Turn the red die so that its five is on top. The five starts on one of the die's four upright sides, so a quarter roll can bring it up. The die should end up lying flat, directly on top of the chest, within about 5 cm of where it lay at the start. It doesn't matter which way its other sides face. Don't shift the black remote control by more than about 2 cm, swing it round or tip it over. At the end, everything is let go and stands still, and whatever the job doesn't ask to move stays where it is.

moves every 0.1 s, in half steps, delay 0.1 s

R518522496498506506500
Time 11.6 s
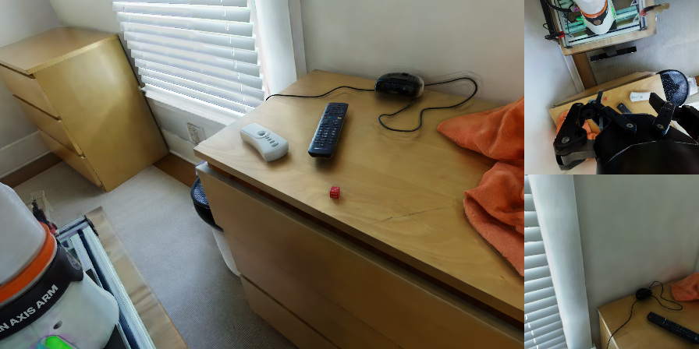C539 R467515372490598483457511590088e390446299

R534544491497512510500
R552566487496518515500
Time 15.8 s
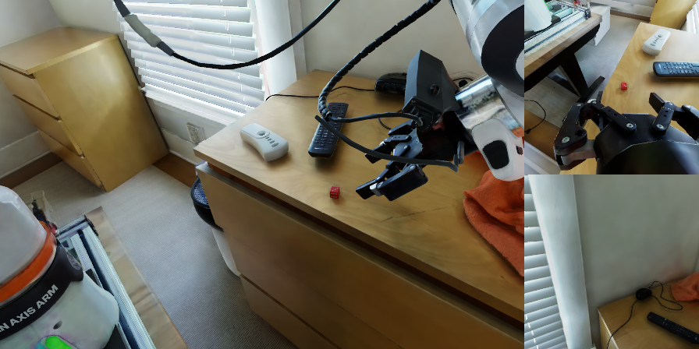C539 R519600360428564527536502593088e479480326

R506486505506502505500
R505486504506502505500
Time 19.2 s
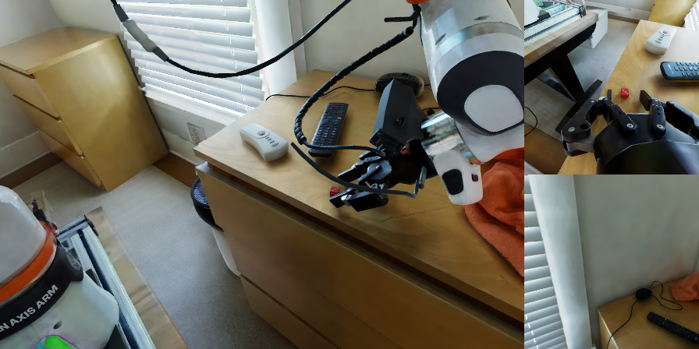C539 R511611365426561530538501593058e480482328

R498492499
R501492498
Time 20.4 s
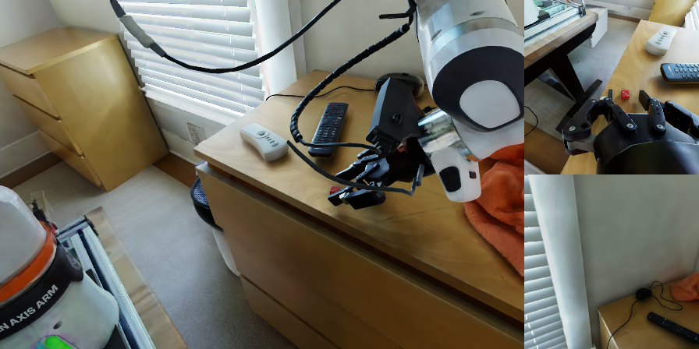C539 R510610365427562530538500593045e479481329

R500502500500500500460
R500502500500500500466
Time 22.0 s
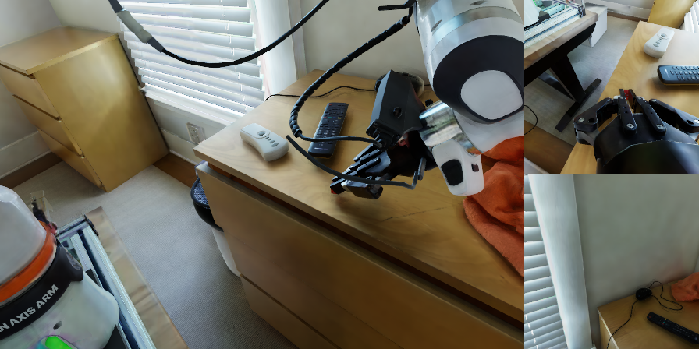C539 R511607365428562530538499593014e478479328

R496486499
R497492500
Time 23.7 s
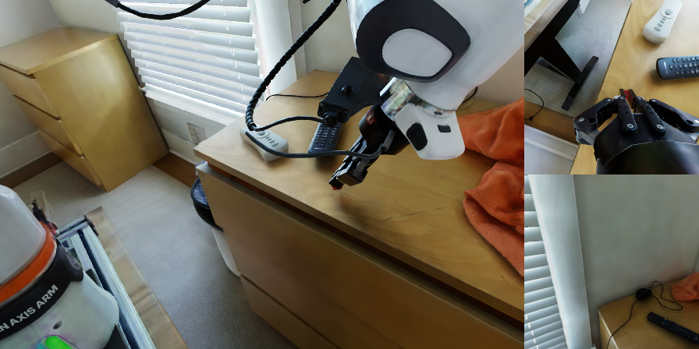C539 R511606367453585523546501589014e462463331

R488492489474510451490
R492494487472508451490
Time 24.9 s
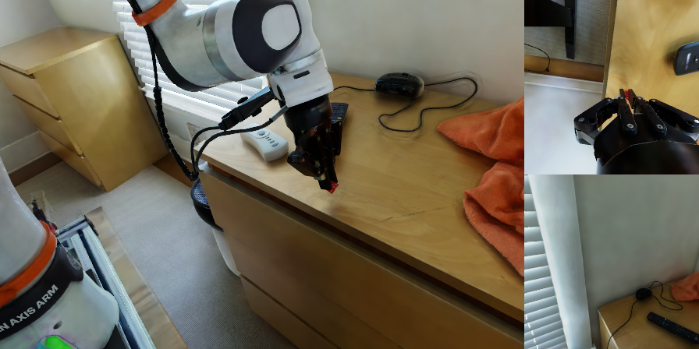C539 R508606365522596480563502578014e436452341

R514514511470506457490
R520514507465506456490
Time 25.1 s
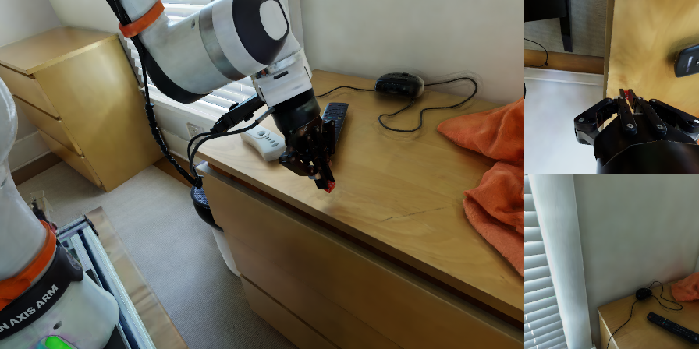C539 R506607365530592474566500576014e432454347

R528512509461504456490
R536512512471500466490
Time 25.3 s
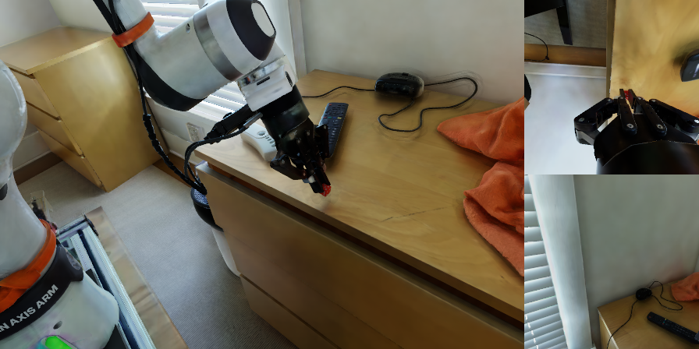C539 R505607364535588467568501574014e428456351

R538514513481496476490
R537512510488494486490
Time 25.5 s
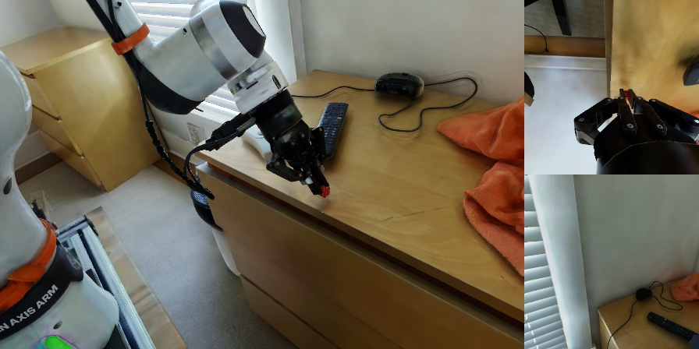C539 R505609365541583461569500572014e425459358

R535508506492492491490
R530508510495492494490
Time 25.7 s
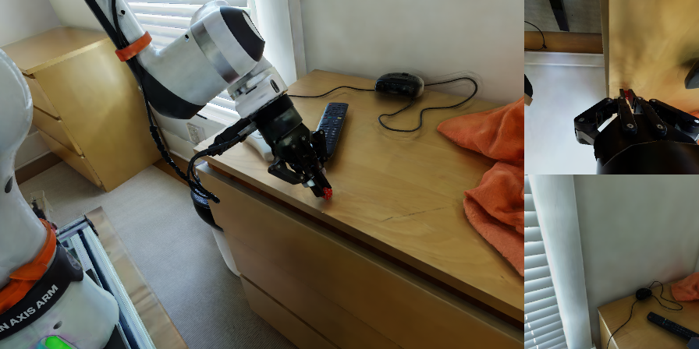C539 R506610364543580458570500572014e423462362

R525504514496492495490
R522504514497492498490
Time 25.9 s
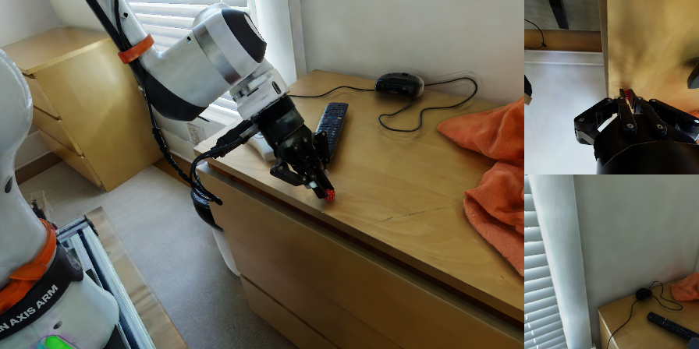C539 R507610364543579458570500571014e423462362

R520502517497490498490
R520502517498490499490
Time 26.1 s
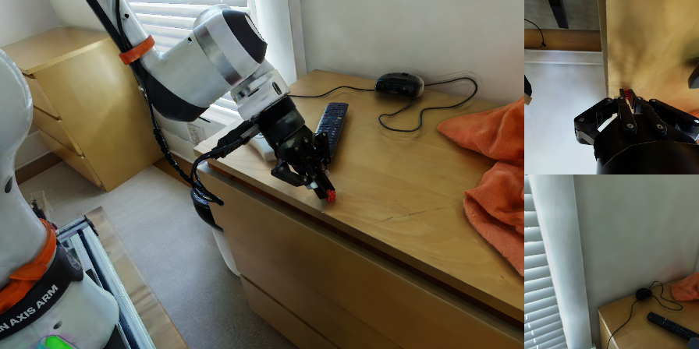C539 R507610364544579458570500571014e423462363

R518502516498490499490
R518502516498490499490
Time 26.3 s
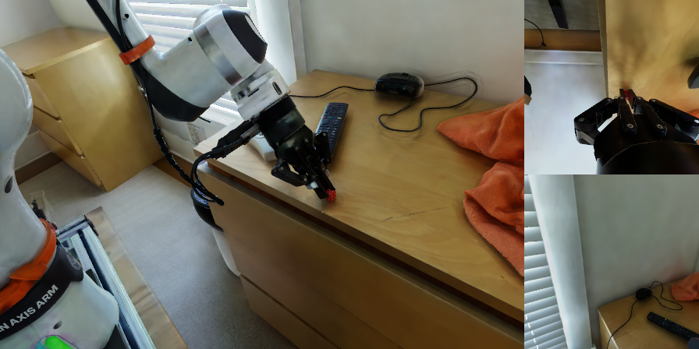C539 R508610364544579458569500572014e423463363

R516504515498492499490
R513504510
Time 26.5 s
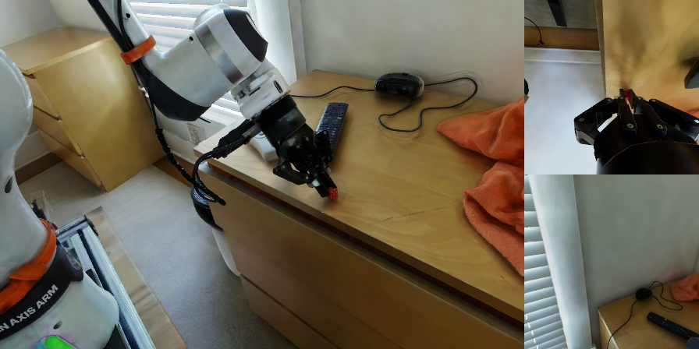C539 R509610365545579458568500573014e423463363

R506506505
R500506503
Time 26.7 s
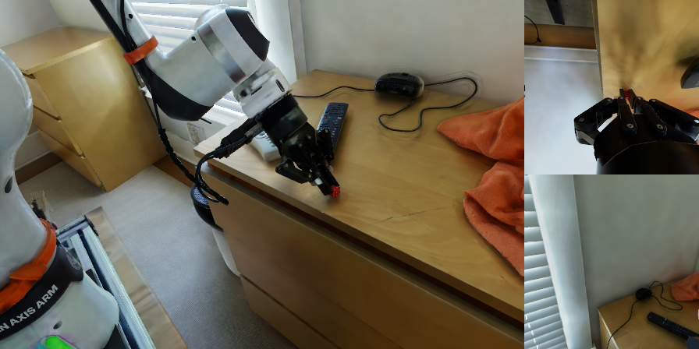C539 R510610366546578458567500574014e423463364

R499504502
hold
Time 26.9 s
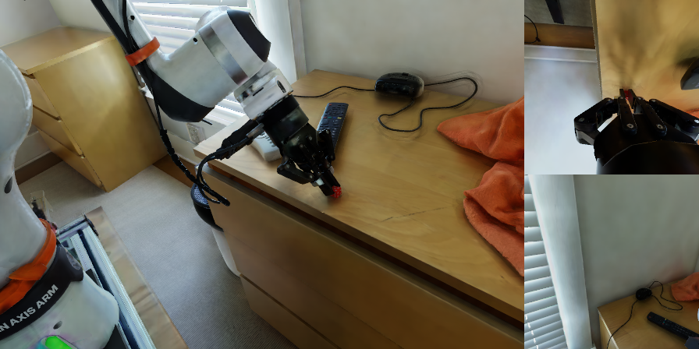C539 R510611366546578459567500574014e423464364

hold
hold
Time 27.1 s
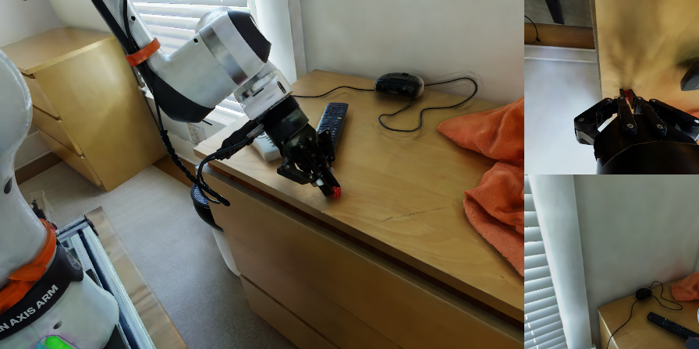C539 R510611366546578459567500574014e423464364

R497498500500500500518
R497496500500500500518
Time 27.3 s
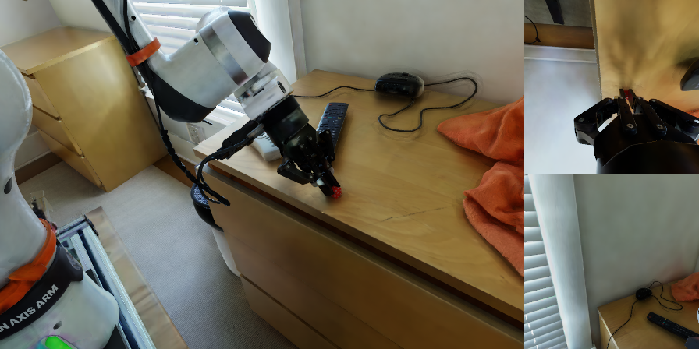C539 R510611366546578459567500574014e424464364

R497494500500500500526
R497492500500500500517
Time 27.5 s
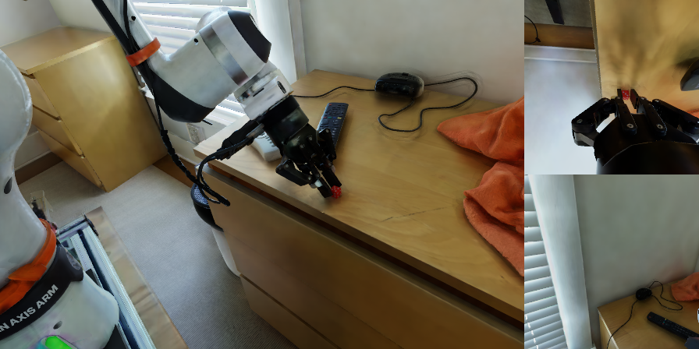C539 R510611366546578459567500574028e424464364

R493476502500500500515
R491462506500500500508
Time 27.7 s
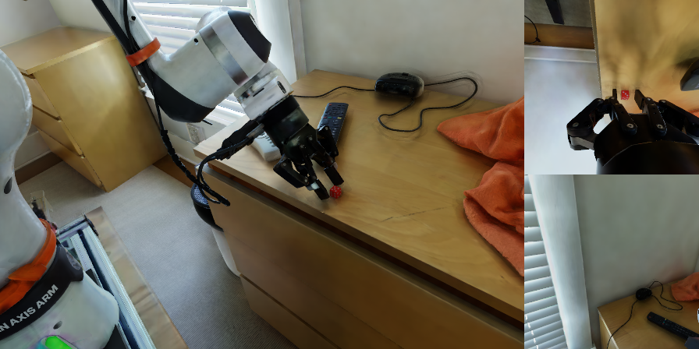C539 R510611366546578459567500574041e424464364

R486430509500500500516
R482400507499502502510
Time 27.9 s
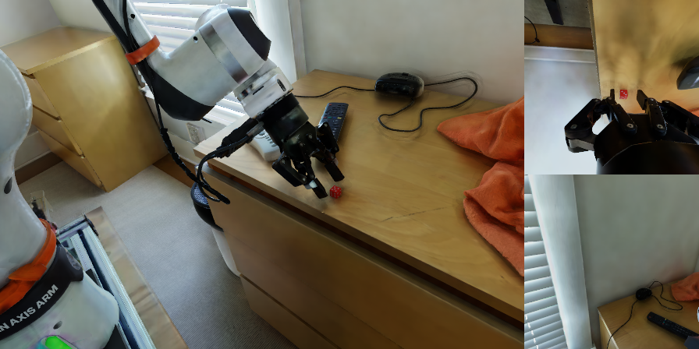C539 R510609367547579459567499575049e423463363

R476384505499502502520
R472380501499500504512
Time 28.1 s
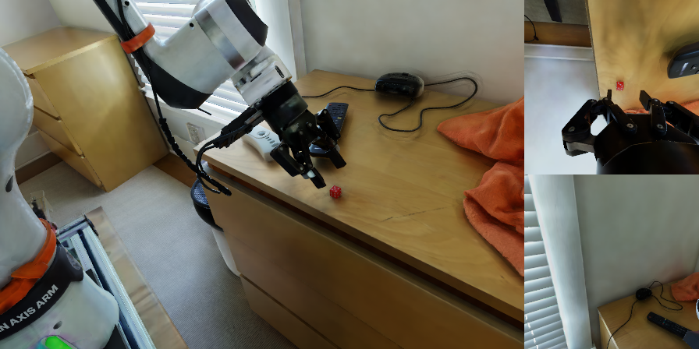C539 R511603369548577459567498574059e422459358

R468416493500500507510
R465454486500500510500
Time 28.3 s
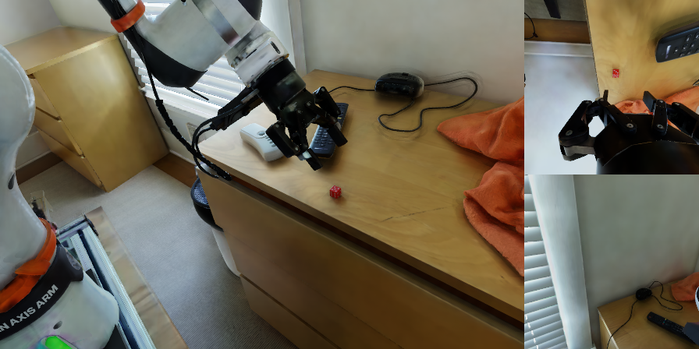C539 R511592371549577459567497574070e422453349

R467482480500500510500
R473496480497500508500
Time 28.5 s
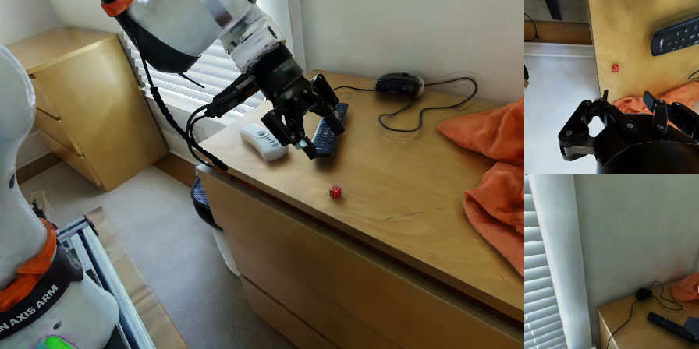C539 R510591371548578460567497574070e423451345

R478498483495498506500
R481498486495498504500
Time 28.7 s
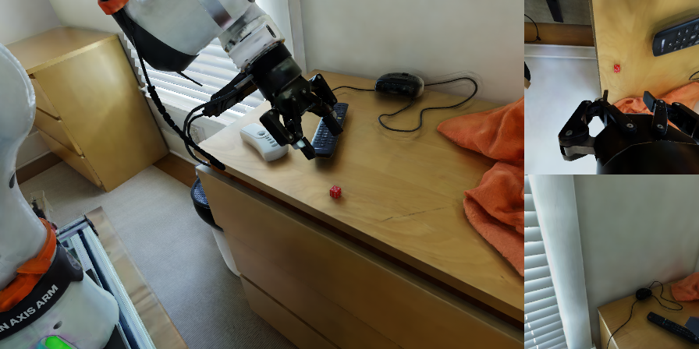C539 R509591369547579460567498574070e423450343

R486498489
R490498493
